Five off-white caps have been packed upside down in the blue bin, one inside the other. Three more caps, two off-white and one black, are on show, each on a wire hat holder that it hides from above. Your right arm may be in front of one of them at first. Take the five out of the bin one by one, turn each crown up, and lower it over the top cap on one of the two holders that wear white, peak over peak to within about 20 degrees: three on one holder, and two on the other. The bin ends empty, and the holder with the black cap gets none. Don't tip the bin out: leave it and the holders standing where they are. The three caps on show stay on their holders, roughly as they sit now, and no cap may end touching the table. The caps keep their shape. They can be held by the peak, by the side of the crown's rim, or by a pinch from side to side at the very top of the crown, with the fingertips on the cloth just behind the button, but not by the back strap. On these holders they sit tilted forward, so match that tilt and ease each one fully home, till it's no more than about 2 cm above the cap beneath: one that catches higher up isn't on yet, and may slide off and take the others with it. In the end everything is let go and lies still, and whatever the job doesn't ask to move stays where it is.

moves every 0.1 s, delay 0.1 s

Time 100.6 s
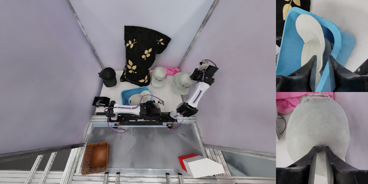C561 R629653378516554583598503479016 L524683324530554579548563439021

R502522522503506503490 L502505503
R503521522504504501490 L502506503
R504519524504503500490 L503507503500499502500
R505516524505503499490 L503508503
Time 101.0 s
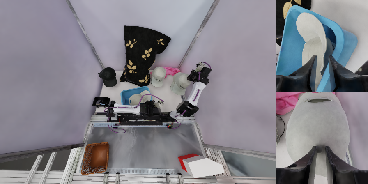C561 R629663383517556581597507475016 L523683325529554579548563439021

R504515523504502499490 L503509503
R504515520503502500490 L503509502500499502500
R504513518 L504509501
R504512516 L504508500
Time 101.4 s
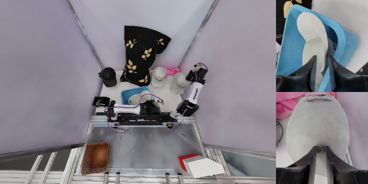C561 R630668388519554582596506474016 L522684326528554579548563440021

R503511514 L504508500
R502511512 L504508500
R501510512 L504508500
R501511511 L504507500
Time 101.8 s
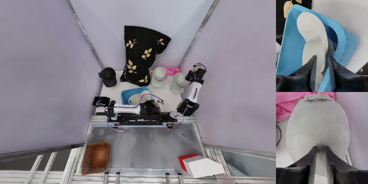C561 R631671391519552583596506474016 L523684326528554579548564440021

R501510510 L504506500
R500510508 L503503500
R500510506
R500509505 L501498500
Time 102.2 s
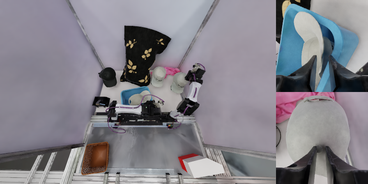C561 R631672392519552583596506474016 L523686326526555579546565440021

R500508504 L501497500
R500507503 L501498500
R500506503 L501498500
R500506502 L501498500
